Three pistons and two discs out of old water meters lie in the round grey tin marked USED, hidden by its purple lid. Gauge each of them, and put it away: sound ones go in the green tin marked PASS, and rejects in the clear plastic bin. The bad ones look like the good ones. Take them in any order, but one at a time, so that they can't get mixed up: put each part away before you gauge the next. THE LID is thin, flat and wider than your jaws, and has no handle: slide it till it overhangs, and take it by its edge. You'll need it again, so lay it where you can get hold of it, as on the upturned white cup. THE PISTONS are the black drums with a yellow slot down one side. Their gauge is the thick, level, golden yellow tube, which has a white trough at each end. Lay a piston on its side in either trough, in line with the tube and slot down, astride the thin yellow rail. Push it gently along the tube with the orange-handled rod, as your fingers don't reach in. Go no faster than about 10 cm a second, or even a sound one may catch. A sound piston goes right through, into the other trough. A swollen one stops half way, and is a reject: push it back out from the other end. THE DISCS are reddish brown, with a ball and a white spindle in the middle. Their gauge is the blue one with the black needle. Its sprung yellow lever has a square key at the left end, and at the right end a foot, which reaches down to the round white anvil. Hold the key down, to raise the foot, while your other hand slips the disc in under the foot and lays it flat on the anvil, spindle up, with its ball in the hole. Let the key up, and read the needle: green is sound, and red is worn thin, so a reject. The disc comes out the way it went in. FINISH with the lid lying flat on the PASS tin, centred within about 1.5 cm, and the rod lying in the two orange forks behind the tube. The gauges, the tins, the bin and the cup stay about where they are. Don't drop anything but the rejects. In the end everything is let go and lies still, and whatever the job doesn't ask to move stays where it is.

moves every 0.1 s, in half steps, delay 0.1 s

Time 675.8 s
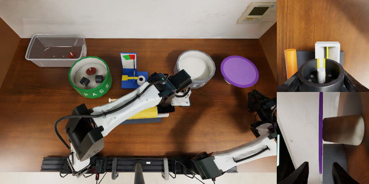C566 R641675326475500597500600500030 L528662303522597508506507400044

L482434507
L479432515506502498490
L471442519
L467450522502502500490
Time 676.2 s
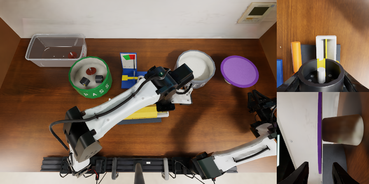C566 R641676326475501597500600499030 L526652302521597508504507400044

L475466521
L479472517
L479478515
L477480513502504500490
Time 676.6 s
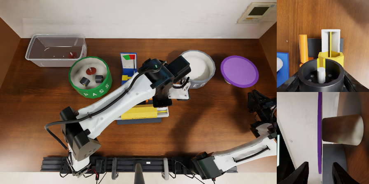C566 R641676326475501597500600499030 L522647304520598508504508400044

L479480513
L480480511
L481482513
L481482513
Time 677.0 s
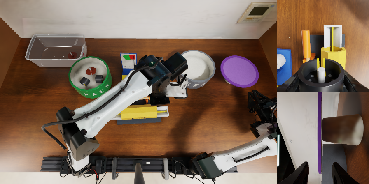C566 R641676326475501597500600499030 L520645306520598509503508400044

L480484511
L486486509
L490488504
L494492504
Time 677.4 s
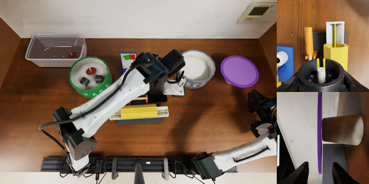C566 R641676326475501597500600499030 L518643307520598509503509400044

L494494502
L494494502
L494494502
L494494502
L498496500
hold
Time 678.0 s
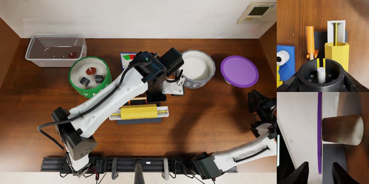C566 R641676326475501597500600499030 L517642307520598510503509400044

hold
L476490511498500500490
L451480522498498502490
L433474533500494500490
